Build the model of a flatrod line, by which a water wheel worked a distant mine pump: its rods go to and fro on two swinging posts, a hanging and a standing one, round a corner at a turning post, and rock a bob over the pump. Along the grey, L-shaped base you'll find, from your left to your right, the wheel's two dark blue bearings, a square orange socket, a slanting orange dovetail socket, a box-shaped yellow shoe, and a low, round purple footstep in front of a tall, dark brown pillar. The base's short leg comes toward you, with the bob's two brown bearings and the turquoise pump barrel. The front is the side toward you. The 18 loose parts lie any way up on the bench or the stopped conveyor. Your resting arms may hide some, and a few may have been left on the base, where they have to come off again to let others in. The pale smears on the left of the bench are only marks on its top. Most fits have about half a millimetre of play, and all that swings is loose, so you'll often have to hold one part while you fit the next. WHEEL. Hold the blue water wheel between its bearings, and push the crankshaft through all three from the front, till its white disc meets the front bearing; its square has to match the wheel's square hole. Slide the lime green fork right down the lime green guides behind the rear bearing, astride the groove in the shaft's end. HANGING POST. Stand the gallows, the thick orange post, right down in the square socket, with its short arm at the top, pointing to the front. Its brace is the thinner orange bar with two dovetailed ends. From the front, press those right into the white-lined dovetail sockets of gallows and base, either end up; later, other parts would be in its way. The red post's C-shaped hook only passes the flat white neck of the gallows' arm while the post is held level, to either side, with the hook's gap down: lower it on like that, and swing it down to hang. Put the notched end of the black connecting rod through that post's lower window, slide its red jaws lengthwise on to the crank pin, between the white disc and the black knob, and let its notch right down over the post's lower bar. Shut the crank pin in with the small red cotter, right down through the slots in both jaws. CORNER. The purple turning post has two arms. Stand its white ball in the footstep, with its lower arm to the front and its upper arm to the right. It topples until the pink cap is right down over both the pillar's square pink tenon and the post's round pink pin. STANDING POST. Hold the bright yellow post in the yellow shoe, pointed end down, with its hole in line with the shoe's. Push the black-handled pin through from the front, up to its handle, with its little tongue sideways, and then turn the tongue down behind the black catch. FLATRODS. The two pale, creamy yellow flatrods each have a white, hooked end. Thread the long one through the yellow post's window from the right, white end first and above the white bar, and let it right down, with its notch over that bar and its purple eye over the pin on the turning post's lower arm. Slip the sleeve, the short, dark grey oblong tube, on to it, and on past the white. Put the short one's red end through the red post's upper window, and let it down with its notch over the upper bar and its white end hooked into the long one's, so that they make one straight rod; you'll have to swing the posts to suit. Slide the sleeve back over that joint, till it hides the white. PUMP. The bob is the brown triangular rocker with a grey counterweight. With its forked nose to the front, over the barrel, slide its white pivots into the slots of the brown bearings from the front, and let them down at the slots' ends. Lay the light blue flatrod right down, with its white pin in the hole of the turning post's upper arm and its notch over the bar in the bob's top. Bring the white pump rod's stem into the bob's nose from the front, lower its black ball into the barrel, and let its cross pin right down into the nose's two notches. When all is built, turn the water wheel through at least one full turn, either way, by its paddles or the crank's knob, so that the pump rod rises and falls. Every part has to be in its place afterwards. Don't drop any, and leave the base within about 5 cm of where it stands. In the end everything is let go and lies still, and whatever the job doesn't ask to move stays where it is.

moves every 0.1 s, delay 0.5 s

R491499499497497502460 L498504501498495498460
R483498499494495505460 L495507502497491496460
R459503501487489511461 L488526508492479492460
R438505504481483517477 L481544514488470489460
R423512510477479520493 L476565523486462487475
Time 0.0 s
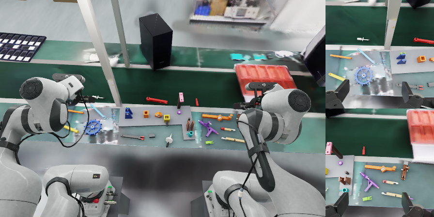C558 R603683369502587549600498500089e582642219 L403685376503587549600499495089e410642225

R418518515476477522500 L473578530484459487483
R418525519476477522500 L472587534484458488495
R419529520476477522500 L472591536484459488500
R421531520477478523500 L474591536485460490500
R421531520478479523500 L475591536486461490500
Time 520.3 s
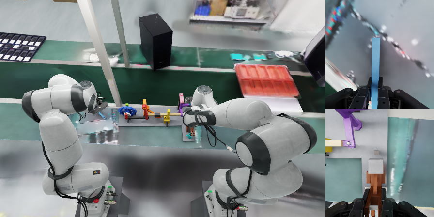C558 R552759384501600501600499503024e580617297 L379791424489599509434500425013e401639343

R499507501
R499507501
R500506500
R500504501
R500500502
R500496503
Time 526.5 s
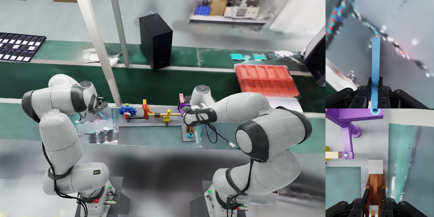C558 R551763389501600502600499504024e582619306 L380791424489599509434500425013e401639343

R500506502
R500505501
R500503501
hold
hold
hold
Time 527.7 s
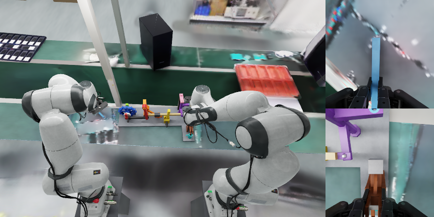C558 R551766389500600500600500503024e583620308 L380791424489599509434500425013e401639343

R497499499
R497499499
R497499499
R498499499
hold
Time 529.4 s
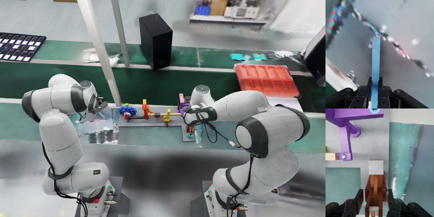C558 R551766390500600500600500504046e583620309 L379791424489599509434500425013e401639343

R515434496490518505500 L565419452500502501490
R521435499486527508500 L570427454500505501490
R525440502484532511500 L571434456501507501490
R526455504482536514500 L573441460501509500490
R524467505481538516500 L574446463500510500490
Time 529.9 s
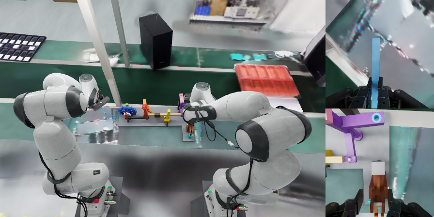C558 R550759391500600500600500500046e582619305 L388773422490599509433500426013e405629331

R522479506480538518500 L575451466500511500490
R519487508480538520500 L576454469500511501490
R518495511480538522500 L578458472500512501490
R518499513481538523500 L579460476500513500490
R519503514482537525500 L581464480500513500490
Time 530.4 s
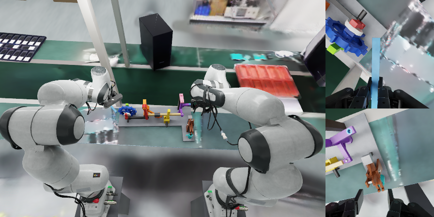C558 R559738391488598485593506463046e583617297 L417747411491599509425499434013e413617306

R519505515483537526500 L582467484500513500490
R519507515485536528500 L584472487499514499490
R520509516487536529500 L586476489498514499490
R519512516489533528500 L588483493498514499490
R517514515491531527500 L591490497497514499490
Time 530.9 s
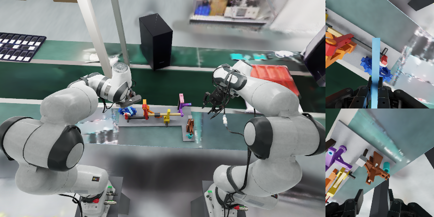C558 R569734393461589477565508424046e589618302 L446733403492599510415498448013e417615294

R511511511494524522500 L593498502496514499490
R506508508496517517500 L594504505496514499490
R500501505499510511500 L593511510496514500490
R496495505501505507500 L592516514497514501490
R495491504502503505500 L589524518498512502490
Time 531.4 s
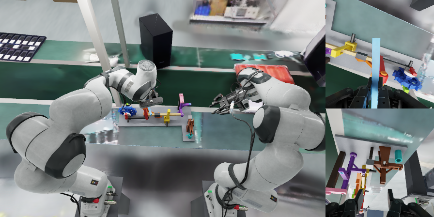C558 R579739398425565490516504401046e601623312 L482721396496599511405499470013e422616295

R495490504503503505500 L587531521498510502490
R495490504503503504500 L581542525499505502490
R496491503503502504500 L578551529
R497493501503501503500 L562555529
R499495499502501502500 L547555528502498502490
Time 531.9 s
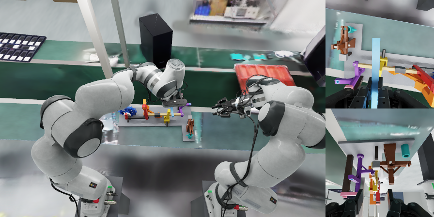C558 R583745399416554500499498400046e608627317 L517722395501600506400502491013e432622312

R500497498 L527546523503498502490
R501498497 L513534518504498502490
R501499497 L506516513505498502490
R501499497 L503503510505498502490
R500499498 L502496509506498502490
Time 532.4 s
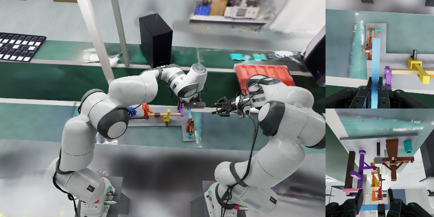C558 R581743401414551502497498400046e608627317 L546739400502600502400502500013e447639332

L502496508506498502490
L501498506505498502490
L500499506505498502490
L500499504504499502490
L500499503503499501490
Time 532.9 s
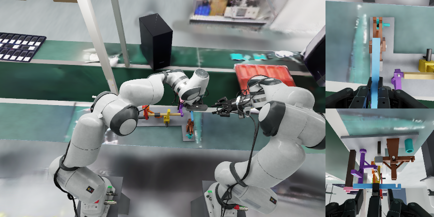C558 R581742400414550503496500400046e608626316 L550750403501600500400501499013e453649338

L500499502
hold
hold
hold
hold
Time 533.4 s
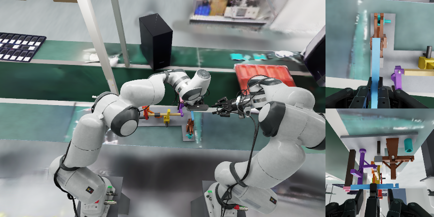C558 R581742400414551503496500400046e608626316 L551750405500600504400500498013e454649338

hold
hold
L499502499
L499505499
L499508499
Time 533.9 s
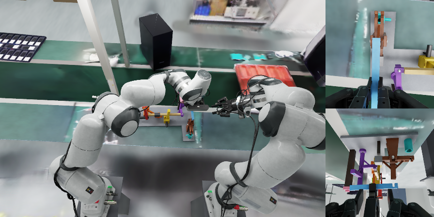C558 R581742400414551503496500400046e608626316 L551750405500600505400500497013e455649337

L499511499
L499510499
L499509499
L500507499
L500507499
L500507499
L500507499
L500506499
L500504500
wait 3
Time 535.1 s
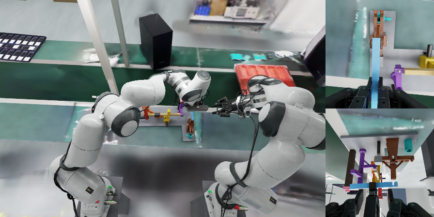C558 R581742400414551503496500400046e608626316 L550751405500600505400500498013e455649337

hold
L500499500500500501490
L501500500501500501490
hold
L502500499502500501490
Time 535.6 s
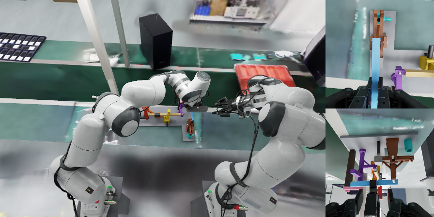C558 R581742400414551503496500400046e608626316 L550753405500600505400500498013e455650338

L502501498
L502501497
L502501497
L500502499502500500490
L499502500
L497502500
L497502500
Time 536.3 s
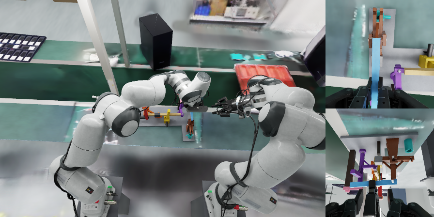C558 R581742400414551503496500400046e608626316 L550753406499600507400499497013e455650338

L496501500502500500490
L496501500
L496501499503500501490
L496500499503500501490
L496500499503500501490
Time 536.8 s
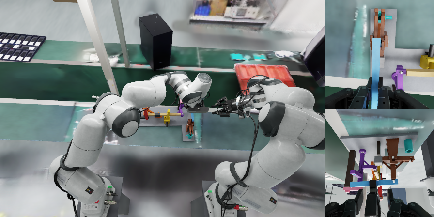C558 R581742400414551503496500400046e608626316 L551753405499600508400499498013e455650337

L496500499503500501490
L497501500503500501490
L497502500504500501490
L497503501504501501490
L497503500503501501490
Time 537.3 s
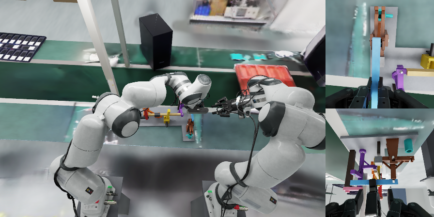C558 R581742400414551503496500400046e608626316 L551754406499600510400500497013e455649337

L498503500503500500490
L498503500
L498504500503500501490
L498503499
L498503499
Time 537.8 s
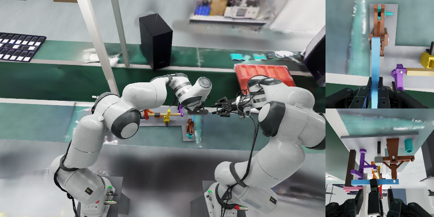C558 R581742400414551503496500400046e608626316 L551754405499599515400499498013e455648335

L498503499
L498504499
L498504499
L498503499
L498503499
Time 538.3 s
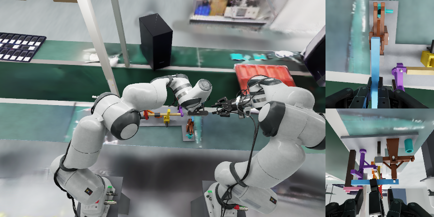C558 R581742400414551503496500400046e608626316 L551754405499598518400499498013e455647334

L498503499
L498503499
L498503499
L498503499
L499502499
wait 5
